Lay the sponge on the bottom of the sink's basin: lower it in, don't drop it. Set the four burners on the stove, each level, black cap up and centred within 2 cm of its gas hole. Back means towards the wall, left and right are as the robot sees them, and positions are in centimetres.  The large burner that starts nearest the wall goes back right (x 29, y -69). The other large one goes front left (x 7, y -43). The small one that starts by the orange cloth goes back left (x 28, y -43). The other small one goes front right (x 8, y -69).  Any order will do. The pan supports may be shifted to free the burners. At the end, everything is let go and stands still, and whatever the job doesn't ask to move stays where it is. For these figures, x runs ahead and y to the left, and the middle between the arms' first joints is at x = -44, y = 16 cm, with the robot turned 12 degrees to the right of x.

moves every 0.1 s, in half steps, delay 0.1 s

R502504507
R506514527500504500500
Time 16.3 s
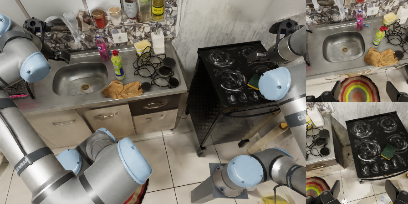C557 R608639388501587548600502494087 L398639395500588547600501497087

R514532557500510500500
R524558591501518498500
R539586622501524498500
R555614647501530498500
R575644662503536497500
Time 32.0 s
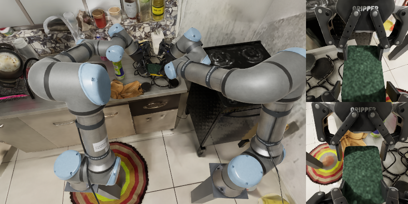C557 R505704441448585508514500599065 L495706442554584492485500401087

L503504500500500500460
L501502498500500500460
L500500500500500500460
hold
L500500500500500500460
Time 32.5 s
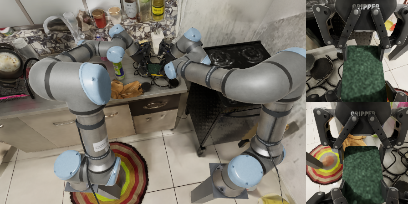C557 R505704441448585508514500599065 L495707442554584492485500401073

L500500500500500500460
L500500500500500500460
L500500500500500500460
hold
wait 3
R500500500500500500522
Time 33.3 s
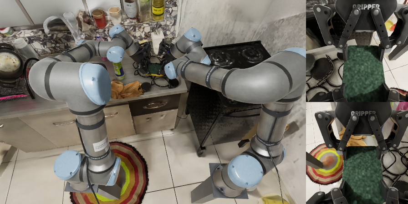C557 R505704441448585508514500599065 L495707442554584492486500401065

R500500500500500500522
R500500500500500500522
R500500500500500500522
R500500500500500500519
hold
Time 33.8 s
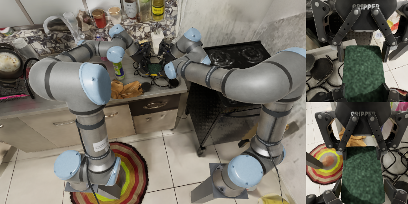C557 R505704441447585508514500599085 L495707442554584492486500401065

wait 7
R503494500
R506490500
R508486499
R510482501
R510482501
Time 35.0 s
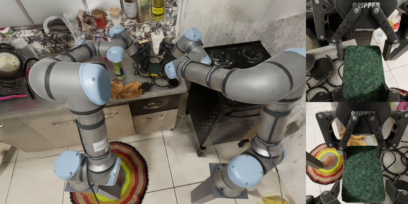C557 R505704441448585508514500599087 L495707442554584492486500401065

R508482499
R508484499
R508484499
R506486500
R506486500
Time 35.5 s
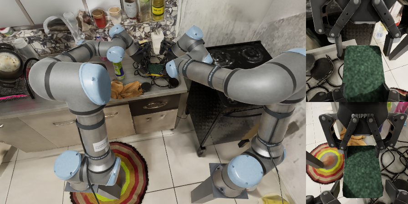C557 R507702441448585508514500599087 L495707442554584492486500401065

R506488500
R506490500
R504490501
R504490501
R504490501
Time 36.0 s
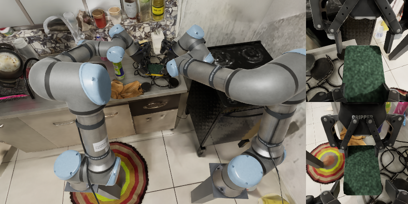C557 R508701440448585508514500599087 L495707442554584492486500401065

R504490501
R503490500
R504490498
R504490498
R506490500
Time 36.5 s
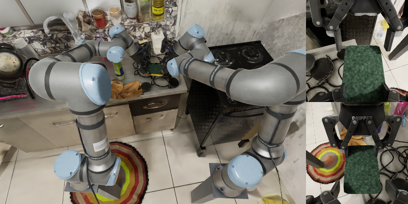C557 R508699440448585508514500599087 L495707442554584492486500401065

R506490500
R503492500
R503494500
R502494501
R502496501
